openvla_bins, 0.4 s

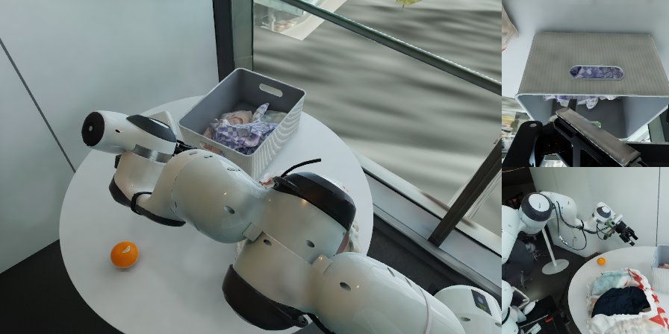R -194 -62 1035, 34 4 94, -85 -40 33, 88. Camera 969, 0 -65 -76

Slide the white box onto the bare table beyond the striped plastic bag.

128 128 127 128 128 128 253
